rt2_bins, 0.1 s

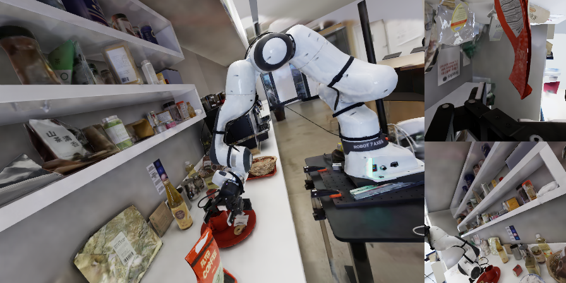R 519 353 173, 14 98 -13, -99 14 -1, 88. Camera 235 762 530, 41 -89 -20, -88 -32 -36

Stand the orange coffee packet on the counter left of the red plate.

0 128 126 129 128 128 127 1
